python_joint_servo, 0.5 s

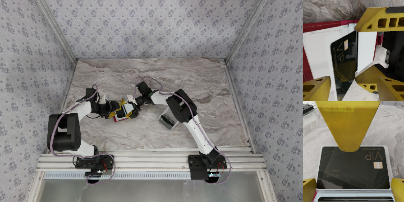R joints 41 141 95 -3 -63 -46, 303 165 29, -37 86 -34, 92 39 -1, 85. L joints 1 86 41 -28 42 -27, 282 205 57, 25 -65 -72, 28 -66 70, 50. Camera -167 -1 955, 50 0 -87, 0 -100 0
right.servo_j([0.723, 2.465, 1.658, -0.053, -1.094, -0.797])
right.gripper.move(0.085)
left.servo_j([0.024, 1.503, 0.721, -0.485, 0.740, -0.466])
left.gripper.move(0.050)

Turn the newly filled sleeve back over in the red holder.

right.servo_j([0.724, 2.466, 1.662, -0.056, -1.092, -0.802])
right.gripper.move(0.082)
left.servo_j([-0.031, 1.522, 0.709, -0.389, 0.686, -0.552])
